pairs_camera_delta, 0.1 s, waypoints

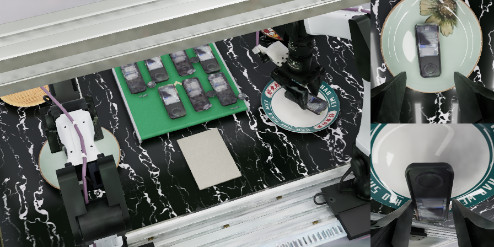R 312 -68 1487, 6 63 78, 65 -61 45, 46. L -252 40 1328, -19 8 98, 94 -27 21, 64. Camera 1198, 0 -61 -80

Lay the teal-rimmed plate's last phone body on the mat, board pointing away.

R: position x=-66 y=+12 z=-48 rotation rx=+0.0 ry=-22.0 rz=-26.9 grip=-45 | L: position x=+0 y=-1 z=+0 rotation rx=-0.5 ry=-0.1 rz=+0.1 grip=+1
